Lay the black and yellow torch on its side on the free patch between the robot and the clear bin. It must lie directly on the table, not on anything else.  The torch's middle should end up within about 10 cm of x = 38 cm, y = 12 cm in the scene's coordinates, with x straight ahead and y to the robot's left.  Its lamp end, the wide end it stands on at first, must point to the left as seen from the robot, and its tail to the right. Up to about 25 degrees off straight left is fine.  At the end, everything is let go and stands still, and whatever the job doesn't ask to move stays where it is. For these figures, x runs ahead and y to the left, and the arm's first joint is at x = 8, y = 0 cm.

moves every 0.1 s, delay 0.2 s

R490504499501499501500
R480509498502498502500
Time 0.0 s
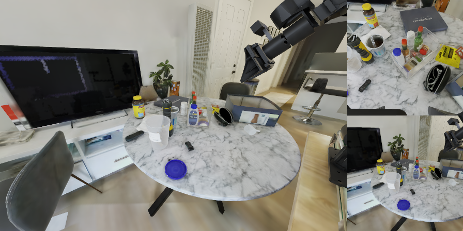C527 R576523372451566556576502565072

R468515497502497503500
R461524497502497503500
R464528498500498501500
R464529500501499502500
R463527501502499503500
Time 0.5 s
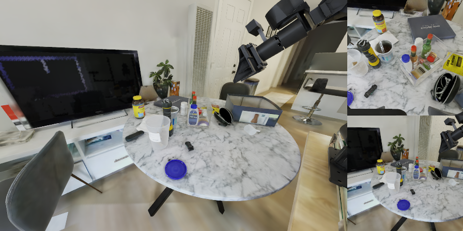C527 R564525370444562555572502570072

R465525501503499503500
R463526501503498503500
R462526501503498504500
R465525501503498504500
R464527500503498504500
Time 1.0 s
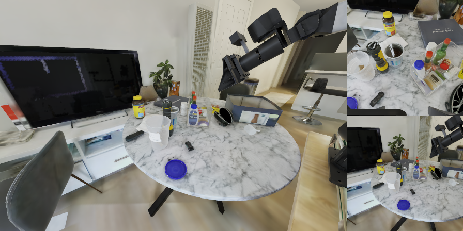C527 R551532370439558555568502573072

R463527500504497505500
R465526500504497505500
R464528500504496505500
R463528501505495505500
R465526501505495505500
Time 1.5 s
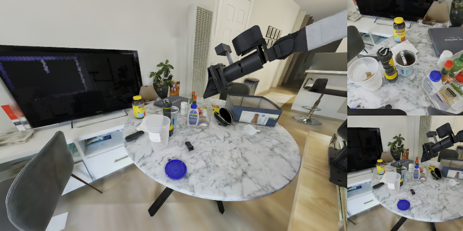C527 R536539370432551553563503578072

R467528501506494505500
R470526500506493505500
R473524500506493505500
R480520498504494504500
R483518497504494503500
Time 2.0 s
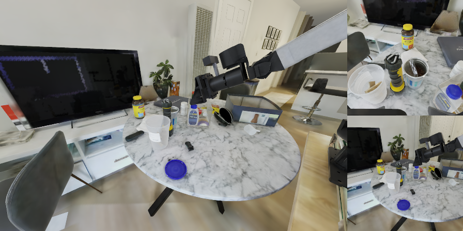C527 R522547372425541552558502582072

R486518497503494503500
R487520497503494502500
R490522496502494500500
R493522495502494499500
R496520495501495499500
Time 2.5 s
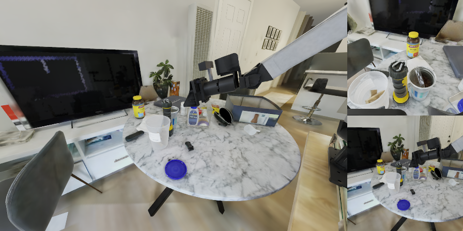C527 R516549373420533550554502584072

R496520495501495499500
R497523496501495499500
R497525497501495498500
R500525497500496497500
R502522496500497497500
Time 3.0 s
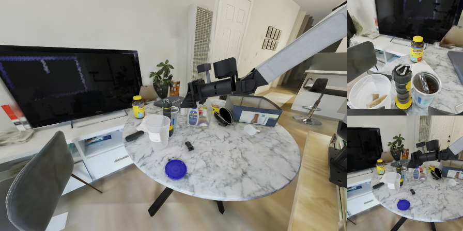C527 R513550373417528548550501587072

R503519496499498497500
R504519496499499497500
R505520496499499496500
R505521496498499495500
R505520496498499495500
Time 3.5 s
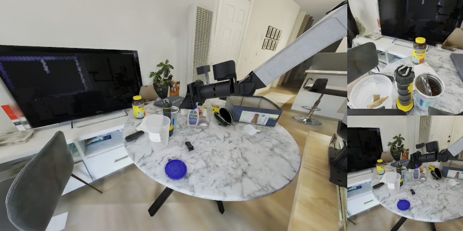C527 R512550373415527546548501588072

R503514497499499497500
R502507498
R501502499
hold
R500498500
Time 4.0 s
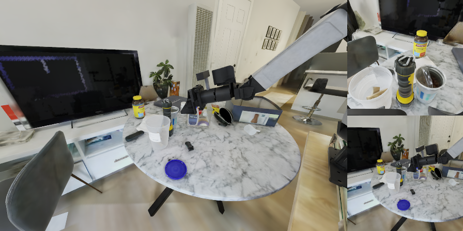C527 R513556372416531545547500588072

hold
R500498500
R500498500
R500498500
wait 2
R500498501
R488499507
R476501513501500502500
R463503519502500503500
R458504522502500504500
R463501520502500504500
R463499520502500505500
R461498521503500505500
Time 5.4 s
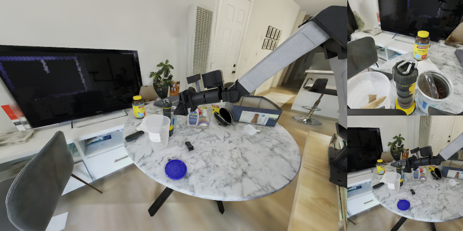C527 R502560378416529545547500588072

R463499519502500505500
R468501517502500504500
R477502512
R482500510
R488499506500500501460
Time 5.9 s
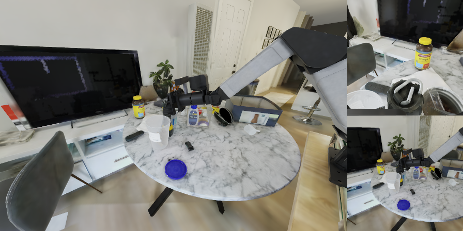C527 R491562384414524546547500588072

R493499504500500500460
R496501502500500500460
R496502503500501500460
R497502503500501500460
R497501503500501500460
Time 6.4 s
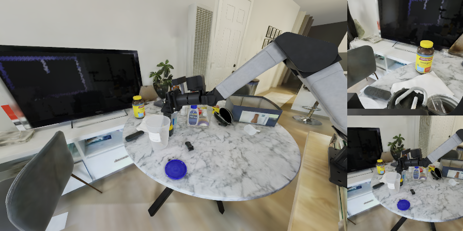C527 R488561385414522545547500588052

R497492503
R498482502
R502471501
R506461499
R517458497499501502490
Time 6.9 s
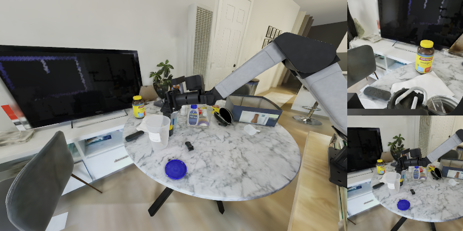C527 R487561386414524545547500588052

R524456495499501503490
R524454496500501506490
R521454501500501509490
R517454504500501511490
R514453504500501512490
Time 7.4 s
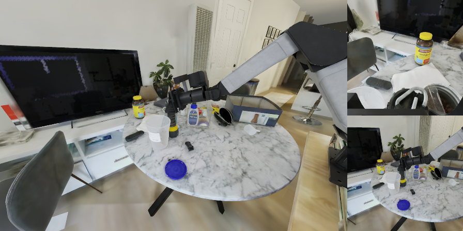C527 R495561383416533544547501588052

R511453503501501513490
R508453502501500513490
R506453501502500513490
R505453501502500514490
R505453501502500514490
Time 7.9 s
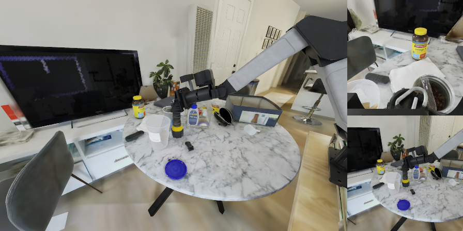C527 R501561383417534544548505587052

R503453502502500513490
R500453502503500513490
R498452503504500513490
R498453502504500512490
R497453502504500512490
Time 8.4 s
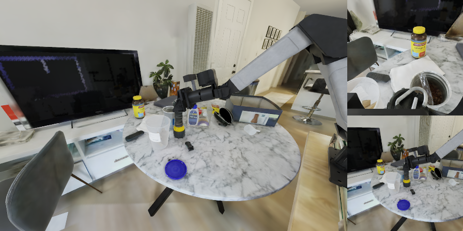C527 R503561383417534544549508587052

R497453502505500512490
R496454503505500512490
R495458504505500511490
R495467504505500509490
R496482502503500506490
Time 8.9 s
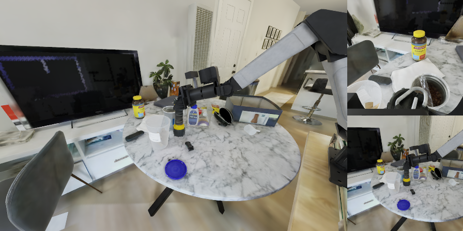C527 R503554383415529544548510587052

R498496501
R500505500
R501508499
R501508500
R501508500
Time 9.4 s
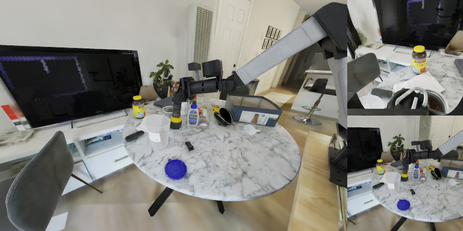C527 R502547384413521545547510587052

R501508500
R501507500
R501507500
R501507500
R501507500
R515502500494501500490
R529497500490501502490
R530493500490501503490
R533478500489501507490
R531465497488501511490
R532462491487500512490
R534467486485500512490
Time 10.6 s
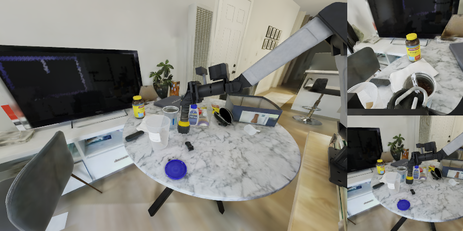C527 R515552385415529544551523583052

R535475482483500511490
R533484480482500509490
R532491476481500508490
R532495473479501508490
R528496472481500507490
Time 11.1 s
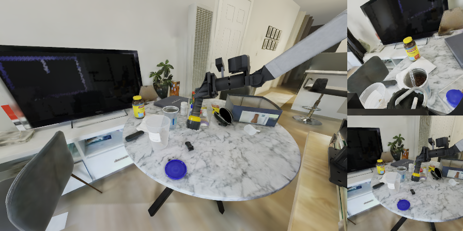C527 R530545382414526543551543575052

R526500470480501507490
R525503468479502507490
R522505470480502506490
R520510470480502506490
R518515470480503506490
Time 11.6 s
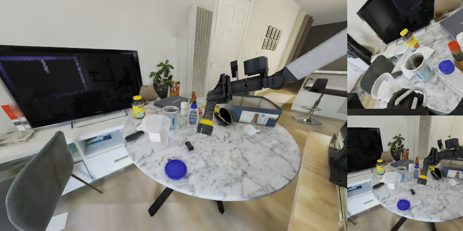C527 R543548372414531541550561561052

R517518470480503505490
R515521471480504505490
R512521475481505505490
R511518478482506506490
R510521480482507506490
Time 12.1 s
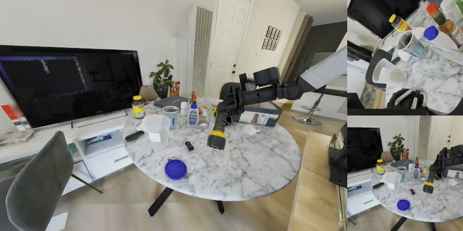C527 R551558362416538538553573544052

R509525483481508505490
R506524487482507504490
R507530491480509502490
R509533493478511501490
R506524496483509501490
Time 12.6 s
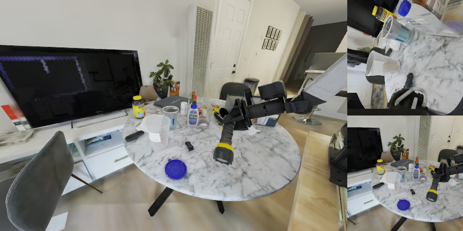C527 R556570354418545536554581523052

R507523499481510500490
R507521502480511499490
R509523504477513497490
R511526503474514494490
R512524501473514492490
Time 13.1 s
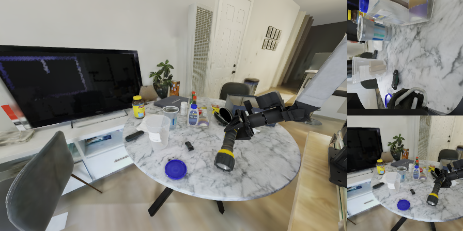C527 R561580353424555535558581499052

R513523500472514490490
R515523496472514488490
R518525492471514486490
R520524488470513484490
R522523486470513483490
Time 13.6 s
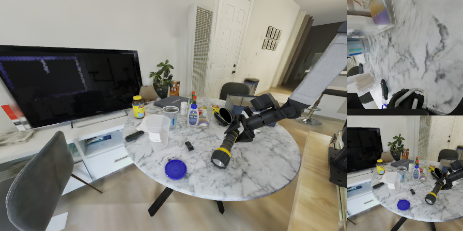C527 R565587356436570531562571468052

R523522484470513481490
R524521481470512480490
R525519479470511478490
R526519478470511478490
R526517476471509477490
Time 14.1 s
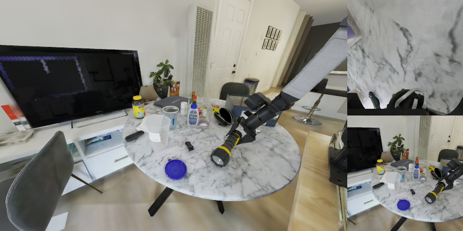C527 R569590357450584521565552445052

R526516475471508478490
R526516474473507478490
R526516473474506478490
R525518473476505479490
R525519473477503480490
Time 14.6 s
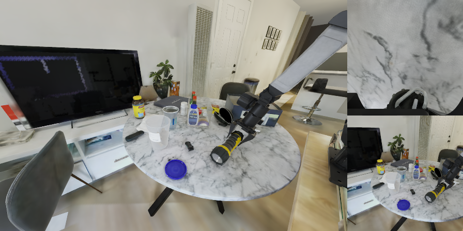C527 R571592357467594503564525428052

R523522475481502483490
R521522477485500486490
R518518481488499488490
R514514485490498489490
R511510489491498490490
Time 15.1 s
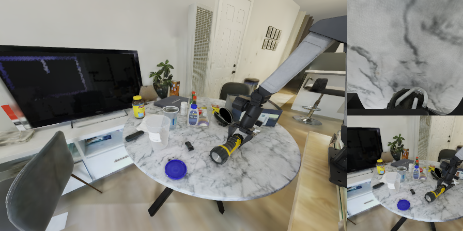C527 R573597356474596492562511423052

R508508491492498490490
R507507493493498491523
R506507495494498492523
R506506495495499493522
R507506492494499492500
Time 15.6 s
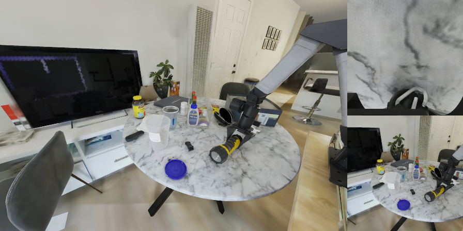C527 R572597357477597490563507422061

R510499488493498492500
R511491489492499491500
R513474490492499492500
R514459491493498492500
R514451491494498493500
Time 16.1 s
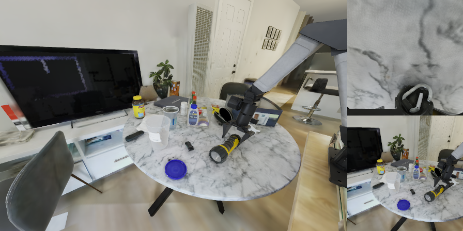C527 R570595360477597490563507422074

R516452490493498493500
R519467484491498491500
R521479479490498490500
R520492476489497490500
R519498478490497491500
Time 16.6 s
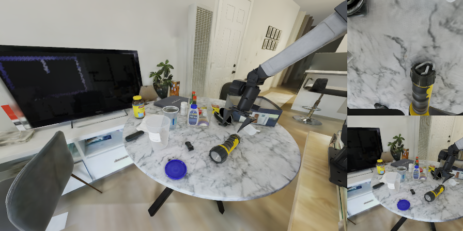C527 R569577365475597494562511422074

R516500482492497492500
R514500485493498493500
R513500486494498493500
R512500487494498494500
R511500488495498494500
